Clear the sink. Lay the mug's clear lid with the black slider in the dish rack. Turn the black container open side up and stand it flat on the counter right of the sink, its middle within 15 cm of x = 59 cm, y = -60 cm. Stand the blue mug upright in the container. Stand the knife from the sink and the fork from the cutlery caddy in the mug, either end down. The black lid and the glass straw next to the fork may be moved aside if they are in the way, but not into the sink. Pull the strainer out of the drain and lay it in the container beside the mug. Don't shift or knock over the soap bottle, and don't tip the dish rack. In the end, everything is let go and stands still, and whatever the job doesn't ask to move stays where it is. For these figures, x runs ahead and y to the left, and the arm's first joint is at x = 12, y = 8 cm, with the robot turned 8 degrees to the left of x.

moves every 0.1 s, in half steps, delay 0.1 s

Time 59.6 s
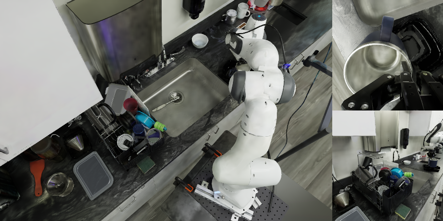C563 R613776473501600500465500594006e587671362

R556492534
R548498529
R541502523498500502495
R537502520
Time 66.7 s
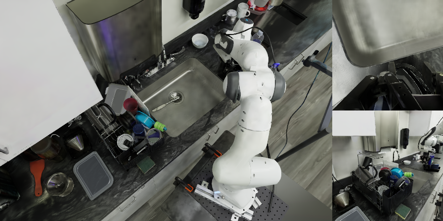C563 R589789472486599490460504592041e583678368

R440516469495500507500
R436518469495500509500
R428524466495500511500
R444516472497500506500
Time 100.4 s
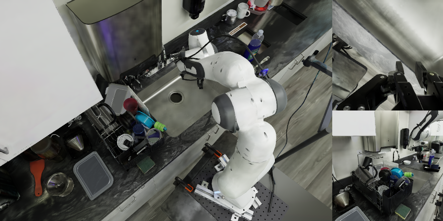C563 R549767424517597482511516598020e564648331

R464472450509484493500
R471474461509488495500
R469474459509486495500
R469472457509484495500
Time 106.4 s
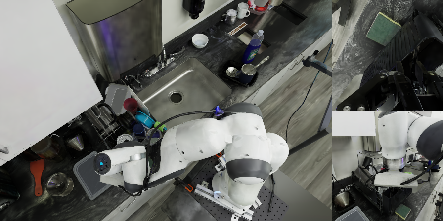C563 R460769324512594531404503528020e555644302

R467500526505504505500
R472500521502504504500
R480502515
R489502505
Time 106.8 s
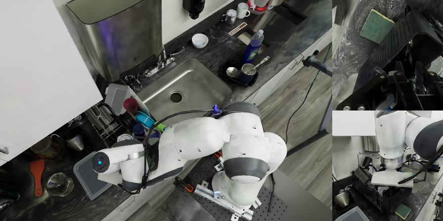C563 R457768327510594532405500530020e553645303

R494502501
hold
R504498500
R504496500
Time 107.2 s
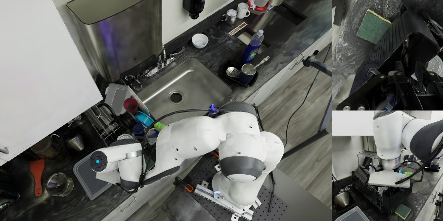C563 R455769327510594532405500531020e552645303

R504496500
R504496500
R504496500
R504496500
R504496500
R504496500
R504496500
R506498499
R506498497
R506500497
R506502499
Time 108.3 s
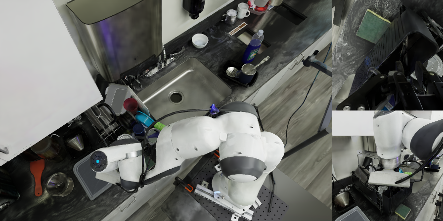C563 R455768327510594532405500530020e552645303

R506502499
hold
hold
hold
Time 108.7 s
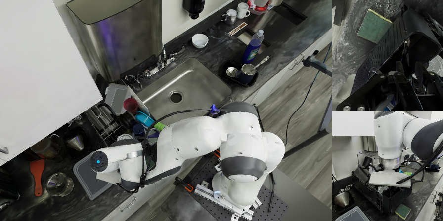C563 R456769327510594532405500530020e552645303

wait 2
R503516508
R506530515
R504532516
R500538516
R496540515
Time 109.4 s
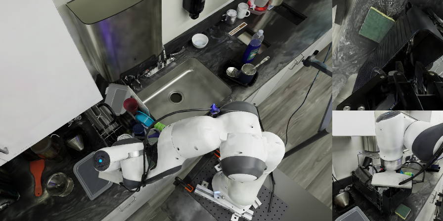C563 R458771328511594532405501530020e552645304

R491542513
R489536511
R489532509
R489530509
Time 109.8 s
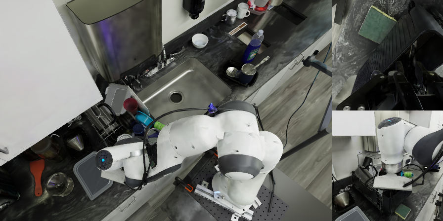C563 R459775330511594532404501530020e551646305

R489530509
R489532511
R491534511
R493532509
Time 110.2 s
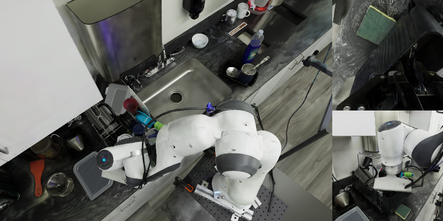C563 R459776330511594532404501529020e550646305

R495528509
R497524508
R497522508
R497522508
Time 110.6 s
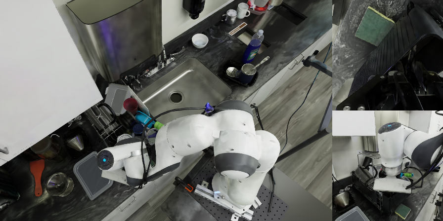C563 R458778331510594532404500529020e549647306

R497520508
R499514506
R498506504
hold
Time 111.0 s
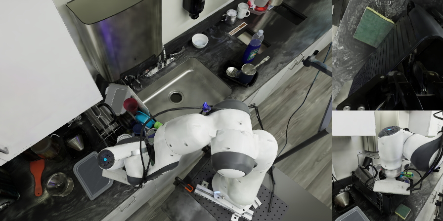C563 R458780332510594532405500530021e547647306

hold
hold
hold
hold
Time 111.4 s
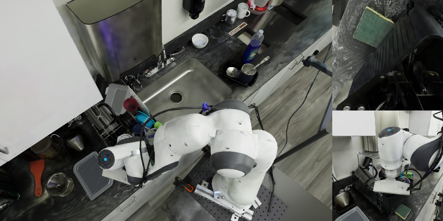C563 R458780332510594532405500530021e547647306

hold
hold
hold
hold
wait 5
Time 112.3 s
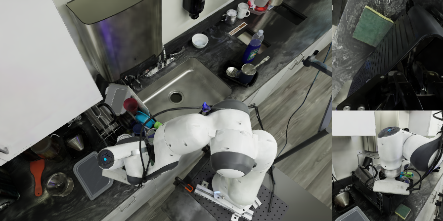C563 R458780332510594532405500530021e547647306

hold
hold
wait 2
R500500498500500500480
R500500498500500500480
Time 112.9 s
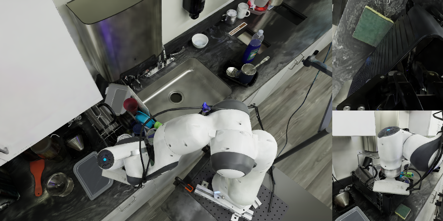C563 R458780332510594532405500530019e547647306

R500498498500500500482
R504500500500500500488
R500486504500500500488
R497472508500500500489
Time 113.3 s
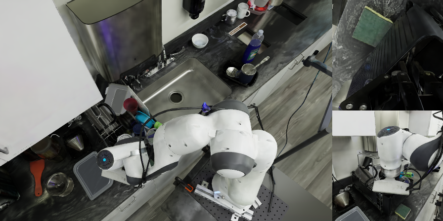C563 R457780332510594532405500530012e547647306

R498452514502500502490
R498436516504500504490
R501416522509500509490
R503400526512498513490
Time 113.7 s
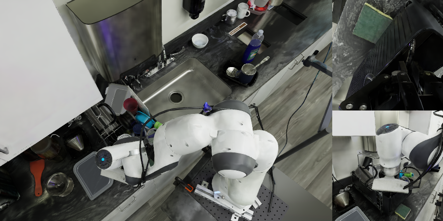C563 R457775333510593534405499531012e550646305

R517386524518498518490
R533378520525498523490
R550366512525498523490
R561354505525498521490
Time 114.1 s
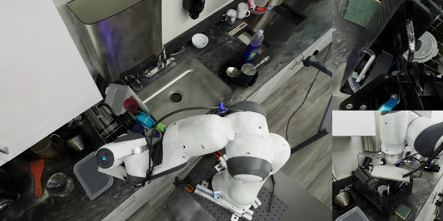C563 R456762337503591542405489530012e559643302

R579354519520504516490
R589358540516508512490
R593392555511510507490
R590424564506510503490
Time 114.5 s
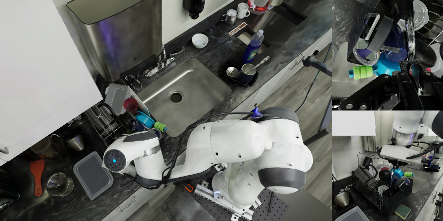C563 R466738341498585552408478533012e577641295

R586450566502508498490
R566472551
R564482551500506496490
R567488555499506494490
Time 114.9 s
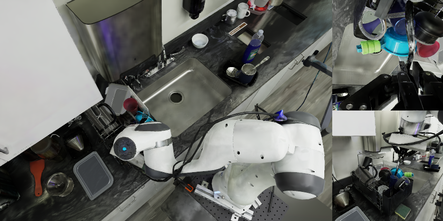C563 R476732351502584554410478538012e587641293

R574488564501508494490
R561488553500504496490
R563490557501504494490
R568494560501504494490
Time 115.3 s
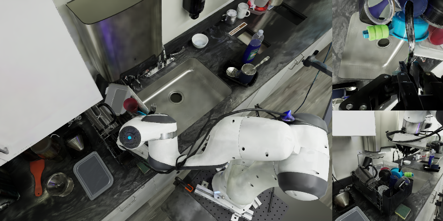C563 R483731358508584554412480543012e589641292

R574498568503506492490
R563500555501504494490
R563502557501504492490
R565506559501504492490
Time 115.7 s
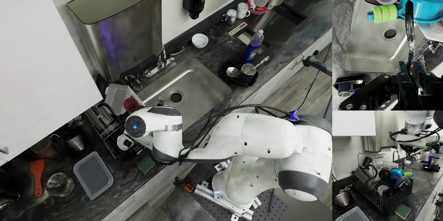C563 R493731368514583555414483549012e591642292

R572508566503506490490
R561508553501504492490
R561510555501504492490
R561514557501504492490
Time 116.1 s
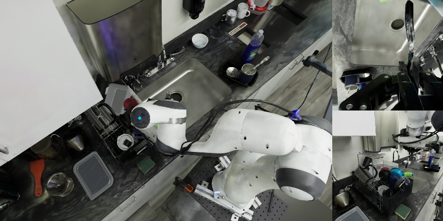C563 R500732376520581555417485553012e591642292

R568518564501506490490
R555516554499504492490
R555520556499504492490
R555520558499504492490
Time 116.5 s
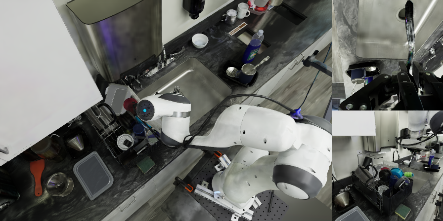C563 R509734384527579555419488558012e590641292

R562524565499504490490
R551522552497502492490
R553522554497500494490
R555520556497500494490
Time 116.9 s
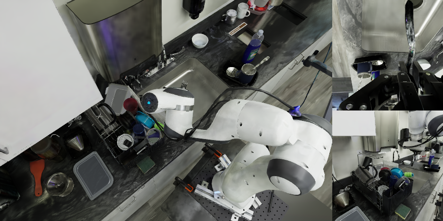C563 R519736393534577554422491562012e588641294

R562522563498500496490
R549520553
R551522552498498498490
R555522554498498496490
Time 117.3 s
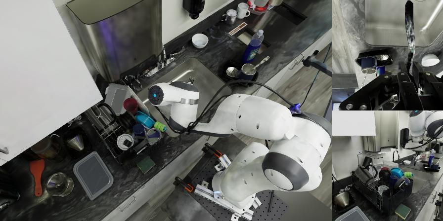C563 R528738401539576552425493566012e587641295

R563522559498498496490
R550520548
R552520550498498498490
R556520552
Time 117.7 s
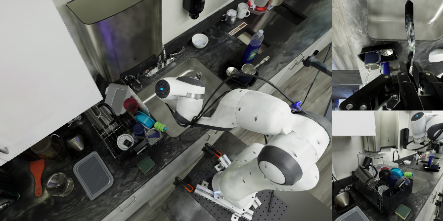C563 R538740409543574551427495569012e585641297

R563520557498498498490
R552518548
R552518550496496498490
R555516554498496498490
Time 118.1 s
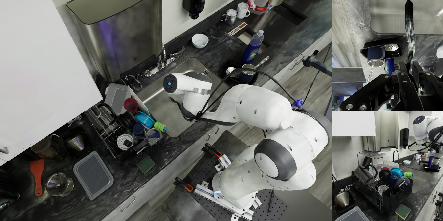C563 R547742415546573550429496571012e584641299

R562516561498496498490
R551514552
R553514554498496500490
R555512556498496500490
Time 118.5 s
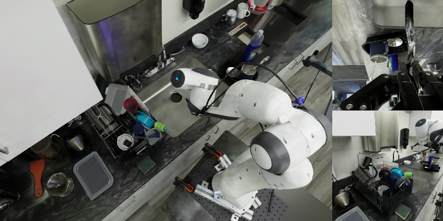C563 R556744422548572550431497572012e583641302

R564514561498496500490
R551512552
R554514552496496500490
R557512556
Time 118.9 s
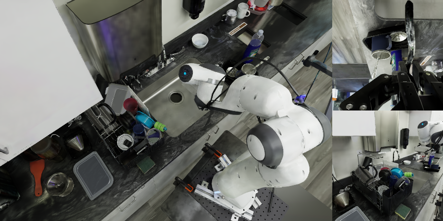C563 R567745430550571549433497574012e582641306

R566514561498494498490
R553512552498494500490
R556514552
R557512554498494500490
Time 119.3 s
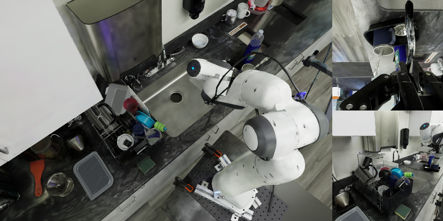C563 R576746436552571548434498575012e581641310

R568512560
R554510552498494500490
R556512552498494500490
R559512555498494500490
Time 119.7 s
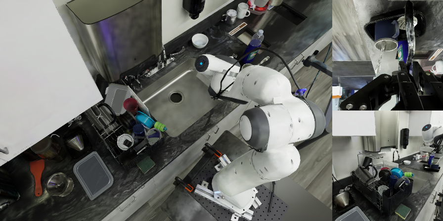C563 R586747443553570547435498576012e580642314

R568512560498494500490
R556510552498492500490
R559510553498492500490
R561510555500492500490
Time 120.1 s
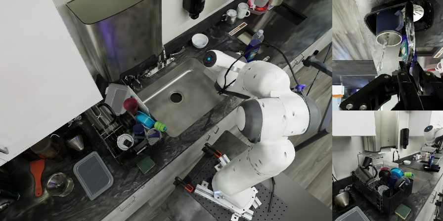C563 R596748449554570546436499577012e579643320

R570510560500492500490
R558510549500492500490
R561510553498492500490
R559508553498492500490
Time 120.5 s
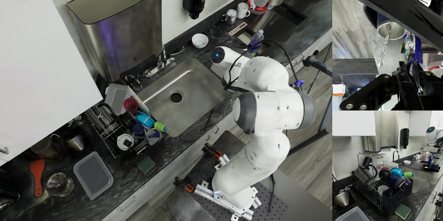C563 R606749455555569547437499577012e578645326

R559506553498492502490
R552508550498494502490
R537508538498494504490
R526508535498494504490
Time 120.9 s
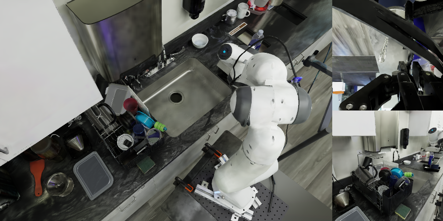C563 R616749461556568547436500577012e578647331

R520508532498494504490
R518506530499494506490
R517504526499494506490
R515504524499494506490
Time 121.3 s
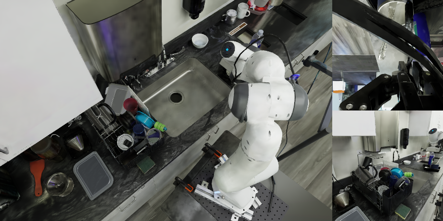C563 R620750465557568547437500577012e578649335

R515504522499492506490
R513504521499492506490
R513504521498494504490
R510504517498494504490
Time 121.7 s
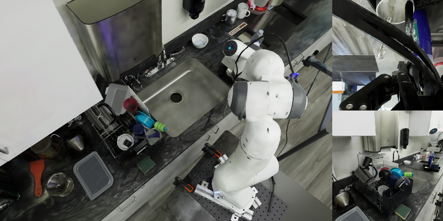C563 R622750467556568547436499577012e578650337

R504504514498494504490
R501504510497494506490
R499502508497494506490
R499502508499494506490
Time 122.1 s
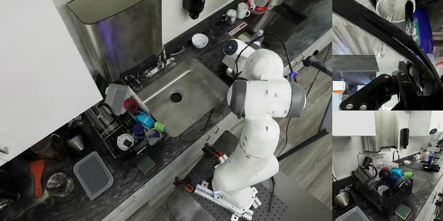C563 R623750468557568547437500577012e578650338

R499502508499494506490
R501502506498494504490
hold
hold
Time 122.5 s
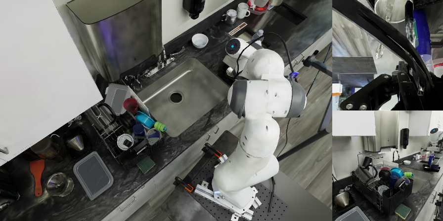C563 R623750469554569547435499576012e578650338

R496502500
R496502500
hold
hold
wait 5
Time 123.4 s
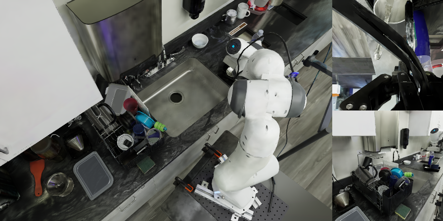C563 R623751469553570548434499575012e578651339

R518502516507502493490
R536504532512502486490
R554520548520500480490
R563538557521500475490
R544564545518500482490
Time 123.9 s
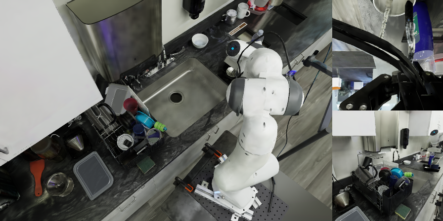C563 R627752472558564551434499575012e577653343

R520582532512500486490
R501560524509498491490
R492560515507498495490
R491552509508498497490
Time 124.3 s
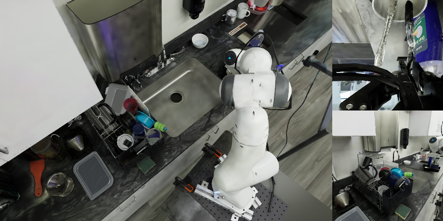C563 R631764476562558553435500576012e574660352

R494544503506498497490
R496542500506496497490
R496536500504496498490
R496532500
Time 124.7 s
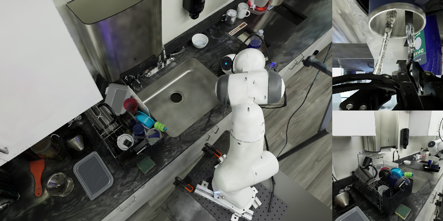C563 R630772475562558553435500576012e572664356

R496526502
R496514504
R496510504
R496508502
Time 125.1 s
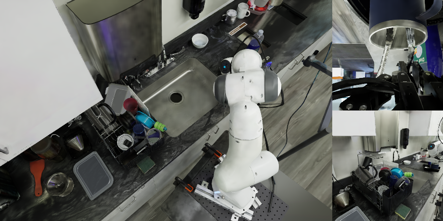C563 R630777475562558553435500576012e571667359

R496510502
R496512500
R496514502
R494510503
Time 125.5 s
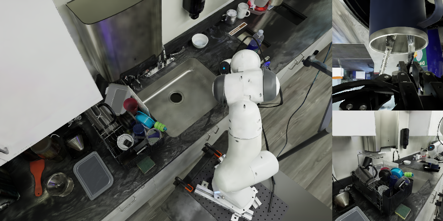C563 R630780475562557553435500576012e570668360

R494504503
R495500505
R495496505
R496494504
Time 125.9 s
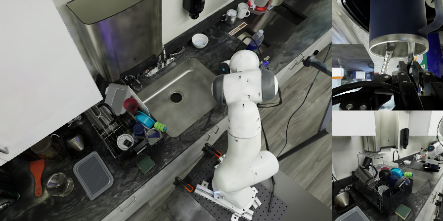C563 R630781475562557553435500576012e570669360

R496494502
R498494502
R500496500
R500496500
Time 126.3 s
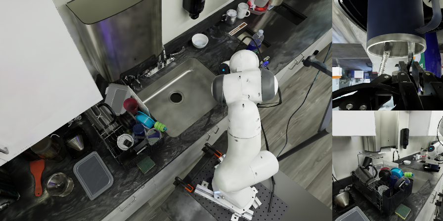C563 R629781475562557555434499575012e570669360

hold
hold
hold
hold
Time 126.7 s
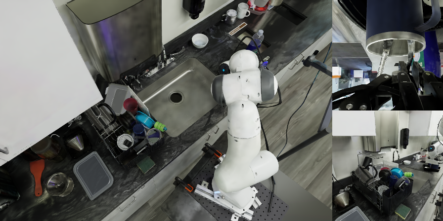C563 R629780475562556555434499575012e570669360

R500500498500500500531
R500500496500500500531
R500500496500500500530
R498500496500500500522
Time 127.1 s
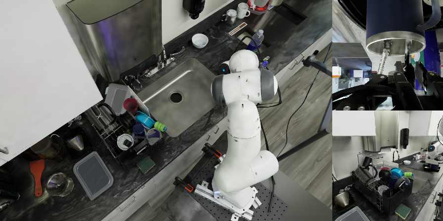C563 R629780475562556555434499575025e569669360

R484486482500502500513
R468472468500502500506
R447446448
R433422429
